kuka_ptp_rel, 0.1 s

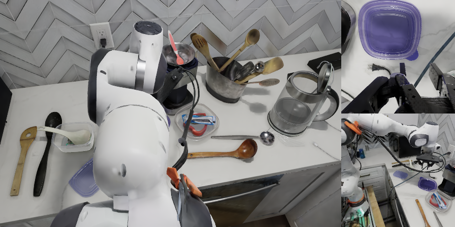R joints -17 -2 2 -111 11 117 -61, 579 -115 188, 15 12 -98, -66 75 -1, 39. Camera -1 -39 865, 59 -20 -78, -31 -95 0

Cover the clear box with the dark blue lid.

PTP_REL {A1 0.17, A2 0.45, A3 0.17, A4 -1.32, A5 0.20, A6 1.30, A7 -1.12}
